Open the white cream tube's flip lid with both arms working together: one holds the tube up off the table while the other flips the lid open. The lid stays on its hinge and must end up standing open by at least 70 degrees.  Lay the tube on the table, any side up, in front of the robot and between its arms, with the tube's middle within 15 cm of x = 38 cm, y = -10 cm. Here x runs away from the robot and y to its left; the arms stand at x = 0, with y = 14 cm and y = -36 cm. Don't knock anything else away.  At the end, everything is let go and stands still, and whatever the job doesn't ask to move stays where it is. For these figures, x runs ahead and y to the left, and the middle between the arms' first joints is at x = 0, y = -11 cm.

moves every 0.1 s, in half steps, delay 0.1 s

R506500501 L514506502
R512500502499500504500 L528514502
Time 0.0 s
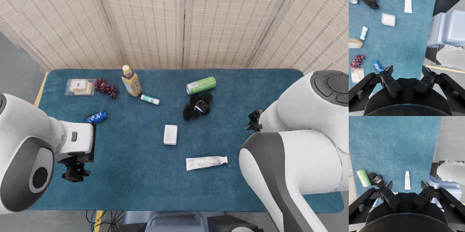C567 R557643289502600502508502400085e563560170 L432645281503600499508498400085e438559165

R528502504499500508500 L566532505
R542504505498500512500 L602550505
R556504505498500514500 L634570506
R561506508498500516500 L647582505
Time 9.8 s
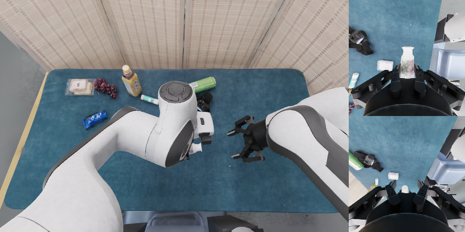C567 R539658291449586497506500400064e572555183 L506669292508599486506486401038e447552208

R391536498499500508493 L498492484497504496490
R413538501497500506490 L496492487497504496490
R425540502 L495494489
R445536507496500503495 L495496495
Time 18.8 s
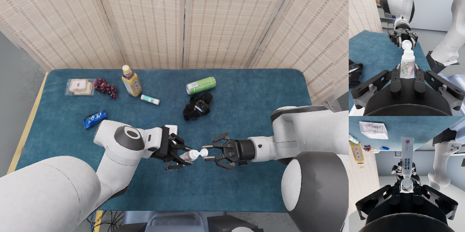C567 R523666288400495494506500400028e560563249 L512679287583553486491488401038e443555221

R499508510501502504521 L489506521506498497490
R500512512502502502514 L492504517507498495490
R504518515 L499504506505500495490
R506518515
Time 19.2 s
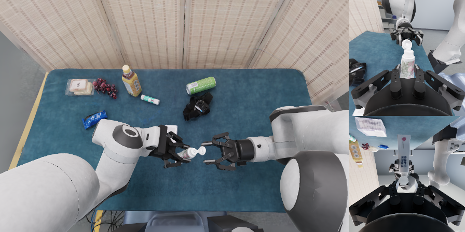C567 R522665287401492493507499400049e560564250 L510680290584553488492491401038e443555222

R506514515 L502496502
R504510513 L504494501
R501504508 L504492497
R497500506 L507492493
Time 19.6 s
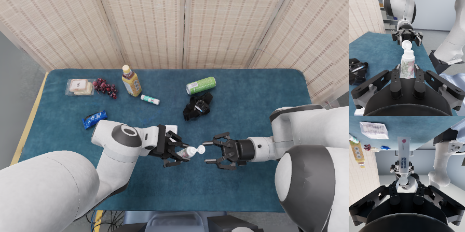C567 R524668288400493494506500400049e559565252 L510680291584553490493492401038e443555223

R495496505 L508494489
R496496503 L508496487
R516498504 L506496489
R538500505 L505498491
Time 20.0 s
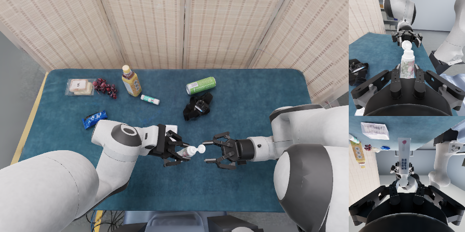C567 R523667289400493494506500400049e560566253 L510679291585552489493491401038e442555223

R574498506499500492509 L503504490499502506490
R606498504500500484509 L503508492500500512490
R609494496500496470510 L503520492500500528490
R600486495499496462500 L503530494500498542490
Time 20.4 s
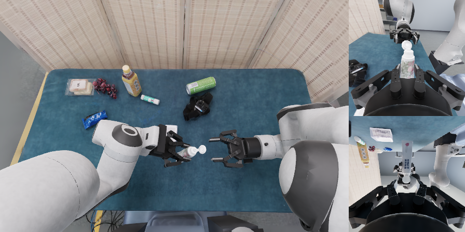C567 R534668291400497496504502400058e562565251 L511680291584554489492492401038e443555223

R575478494498496453500 L503534492499498552490
R554464491499496449500 L501532492498498558490
R542456489501496450500 L499528496500496561490
R536452487503498450500 L496528499500496561490
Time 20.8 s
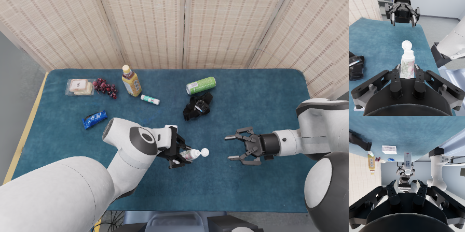C567 R546668293402521495506500400059e567559240 L512687289568573489495489401038e446555222

R533454482502500452500 L496528501502494561490
R533460478504502452500 L495528505502494559490
R527466475503502460500 L497530508505494557490
R519474476504502466500 L501534510505494557490
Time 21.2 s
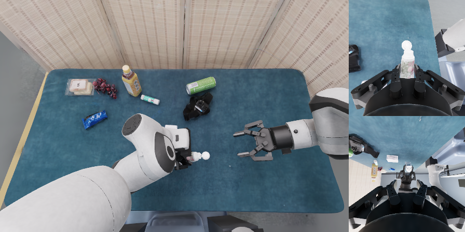C567 R552663294410543494506500400059e572553221 L511691288543589489499488401038e449555221

R507484479503502478500 L503542510505494555490
R501494478500502486500 L508546513505494555490
R499500478499502492500 L510558517505494553490
R501504478499500494500 L509566521505492551490
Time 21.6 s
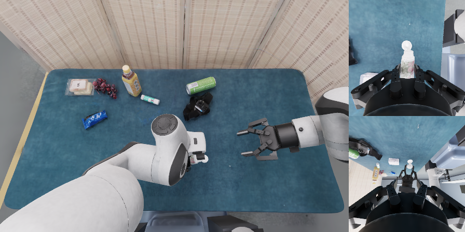C567 R553660293413549495506501400059e575552210 L511697287515598491503490401038e452557224

R503504480499500494500 L510574519503494537490
R505502480499500494500 L508576519501496524490
R502498484 L506568519500496514490
R499492490 L501558520503498508490
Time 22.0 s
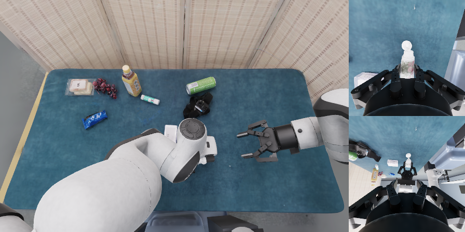C567 R553662291415552494507499400059e576552209 L511707287500599490507489401038e457561231

R499490494 L503542523505498505490
R500492498 L507528521508498503490
R502496500 L508514519508498503490
L510506517508498503490
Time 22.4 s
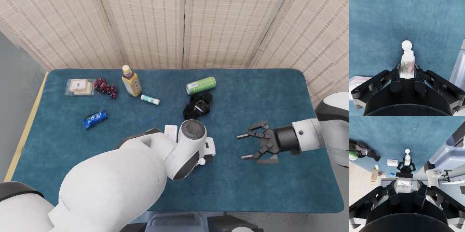C567 R553660291414552495506500400059e577553206 L511712287499599488507489401038e459564236

R502504502 L510502517508498503490
R502506502 L508502517508498503490
R502506502 L506504517508498503490
R502506502 L506504515506498501490
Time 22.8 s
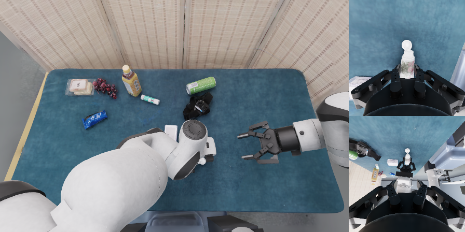C567 R553660291414552495506501400059e577553205 L511712288499600490508490401038e459564236

R502506502 L505504509
R502506502 L501504504
R502506502
R502506502
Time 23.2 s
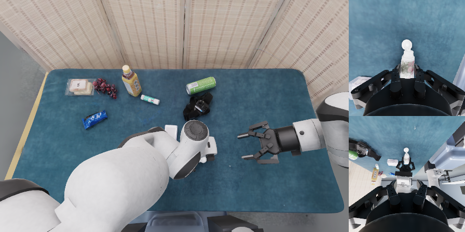C567 R553660291414552495506501400059e577553205 L512712290499600492508492401038e460564237

R502506502
R502504502
hold
hold
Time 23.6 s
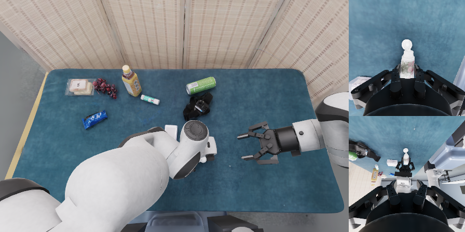C567 R553661290415552495506499400059e577553206 L512713290499600492508492401038e460565237

R501498504
R501496504
R501496504
R499496504
L500498500500502500523
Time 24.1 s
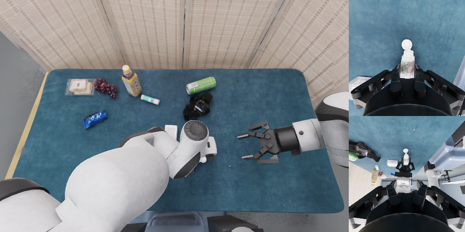C567 R554661291415552495506500400059e576553206 L512713290499600492508492401038e460565237

L500498500500502500523
L500498500500502500523
L500498500500500500517
hold
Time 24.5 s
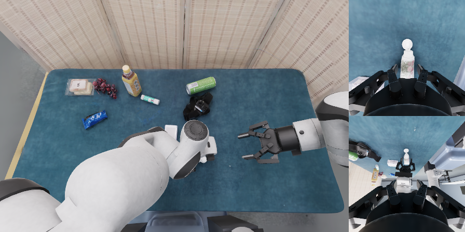C567 R554661291415552495506500400059e576553206 L512712290499600492508492401061e460565237

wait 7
L498488498
L498474498
L496440497500500500511
L492408497500500500511
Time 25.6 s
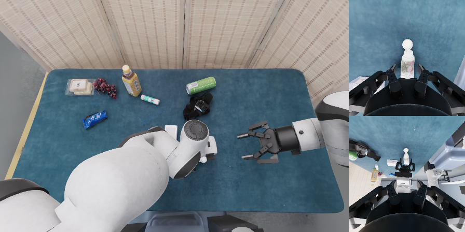C567 R553661291415552495506500400059e576553206 L512711290499600492508492401062e459563235

L481382493498500500511
L469368490
L461376487
L456388482
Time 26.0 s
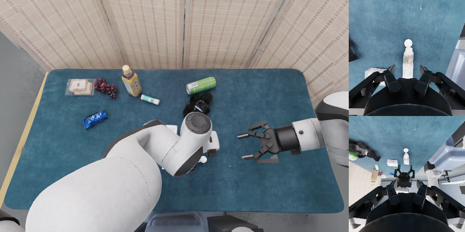C567 R553661291415552495506500400059e576553206 L510695292497600493509493401072e454558226

L461420477
L469446474497502496500
L481474473497502496500
L489490474495502495500
